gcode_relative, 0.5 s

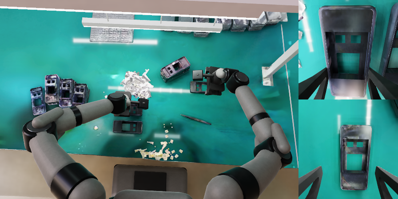R 513 -217 62, -1 25 -97, 100 3 0, 75. L 392 145 26, 0 -1 -100, -100 -2 0, 54. Camera 76 19 1169, 31 1 -95, 7 -100 1

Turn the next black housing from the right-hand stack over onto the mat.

T1 G91 G1 X4.9 Y-2.6 Z-8.2 A-1.7 B0.1 C0.2 S76.4
T2 G91 G1 X0.0 Y0.2 Z-1.8 A0.0 B0.0 C0.0 S43.7
